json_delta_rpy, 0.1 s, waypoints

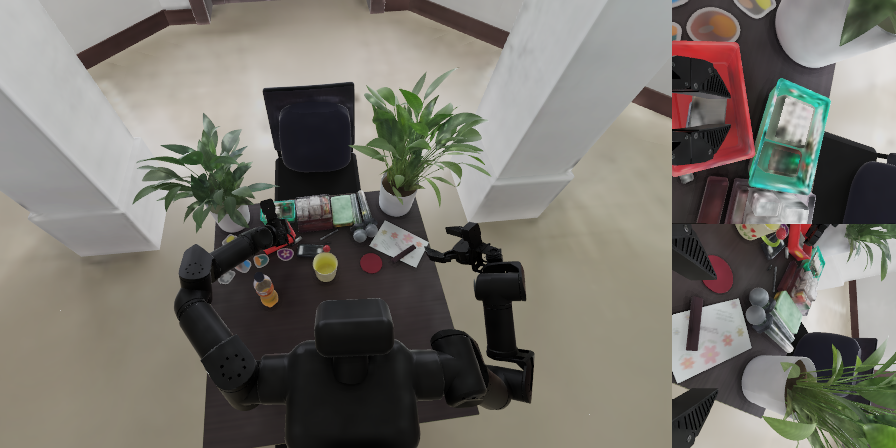R 478 -332 217, 63 52 -58, 63 -77 0, 108. L 619 250 65, 43 19 -88, 34 -94 -4, 30. Camera -106 32 1323, 51 -2 -86, -4 -100 0

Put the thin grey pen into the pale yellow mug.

{"right": {"position": {"x": 0.0, "y": 0.1, "z": 0.0}, "rotation": {"roll": 0.1, "pitch": 0.0, "yaw": 0.0}}, "left": {"position": {"x": 0.0, "y": -0.1, "z": 0.2}, "rotation": {"roll": -0.3, "pitch": 0.0, "yaw": 0.3}, "grip": 0.21}}
